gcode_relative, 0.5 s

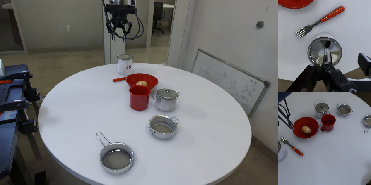R 628 286 207, 0 0 -100, -93 37 0, 51. Camera 327 -626 450, 38 77 -51, 91 -40 6

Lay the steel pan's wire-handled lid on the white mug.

M2
